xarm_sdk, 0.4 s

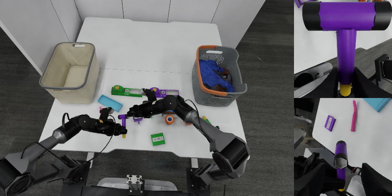R 233 33 254, 5 73 -69, 30 -67 -68, 49. L 168 82 192, 14 -66 -74, -17 -75 64, 18. Camera -98 -29 973, 51 1 -86, 5 -100 2
right.set_servo_cartesian([233.2, 33.2, 253.9, -135.2, -14.7, 10.4])
right.set_gripper_position(422)
left.set_servo_cartesian([168.4, 81.5, 191.6, 139.4, -12.4, -1.9])
left.set_gripper_position(149)

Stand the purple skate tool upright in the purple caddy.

right.set_servo_cartesian([233.3, 35.1, 258.4, -134.5, -15.1, 10.6])
right.set_gripper_position(427)
left.set_servo_cartesian([169.4, 80.4, 194.7, 139.3, -12.8, -2.2])
left.set_gripper_position(22)
